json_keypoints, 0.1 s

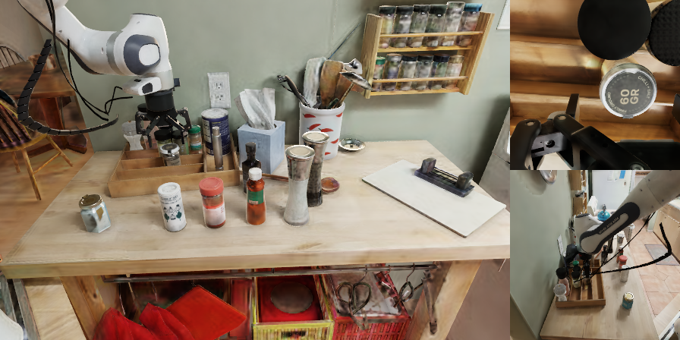R 515 246 105, -2 -1 -100, 87 -49 -1, 88. Camera 165 -562 510, 56 66 -51, 75 -66 -3
{"arm": {"points": [516.7, 247.9, 224.5, 467.6, 272.6, 105.0, 561.6, 219.7, 104.1]}}

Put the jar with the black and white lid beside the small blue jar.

{"arm": {"points": [519.5, 248.1, 203.6, 472.4, 274.0, 83.6, 566.0, 220.8, 83.7]}}
